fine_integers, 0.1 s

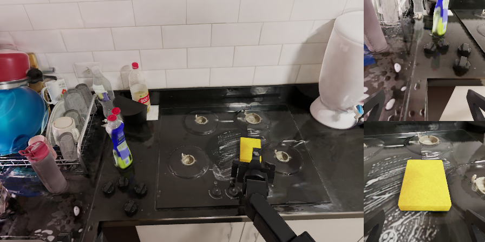R 595 -216 41, 90 -17 -39, -18 -98 1, 96. L 316 321 88, 94 1 -34, 1 -100 0, 99. Camera -18 25 854, 72 1 -69, -1 -100 -3
59524,-21594,4074,25283,-2240,16644,9601,31617,32093,8751,-25682,-124,-17947,9919

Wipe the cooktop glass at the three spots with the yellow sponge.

59643,-21692,3845,25339,-2305,16608,9686,31616,32114,8747,-25678,-130,-17944,9919
